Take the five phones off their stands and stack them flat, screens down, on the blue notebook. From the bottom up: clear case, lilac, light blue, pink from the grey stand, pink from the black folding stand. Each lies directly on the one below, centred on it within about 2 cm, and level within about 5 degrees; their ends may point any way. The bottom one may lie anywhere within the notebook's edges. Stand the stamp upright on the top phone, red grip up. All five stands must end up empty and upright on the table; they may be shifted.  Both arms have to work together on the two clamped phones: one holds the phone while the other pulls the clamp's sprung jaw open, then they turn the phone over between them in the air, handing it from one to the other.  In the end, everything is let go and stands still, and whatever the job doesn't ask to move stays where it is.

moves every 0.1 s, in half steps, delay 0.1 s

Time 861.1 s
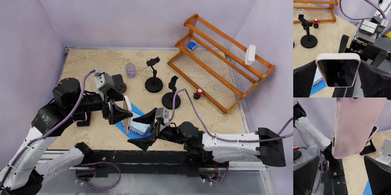C561 R485663313405476518514520597088 L486640326595521523528473408076

R544398469502494551500 L512452411512544482490
R543410480499496543500 L508454427512536482490
R537428491498500533500 L505458448511526483490
R532440495497500526500 L505460462510520485490
R525450500497502521500 L504462475510514485490
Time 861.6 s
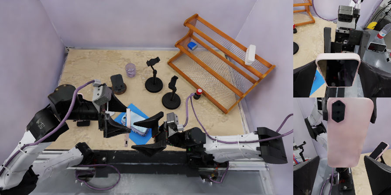C561 R488653305410458511503519598088 L488637312599516502506474404076

R519460506496504516500 L504464484509510487490
R518464510497504514500 L506468489509508487490
R516468509496504511500 L505470491509508487490
R515470510497504510500 L505470491508508489490
R513470509497504510500 L505470491508508489490
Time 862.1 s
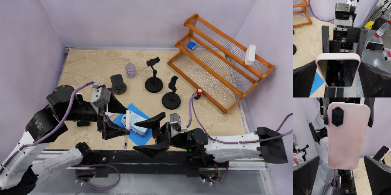C561 R490651305412454511502520598088 L488636310599515500504475403076

R513472509498504508500 L506472494508506489490
R510476507499504506500 L505476496507504490490
R506484506 L503484499504502493490
R501490503 L502492501
R496494503
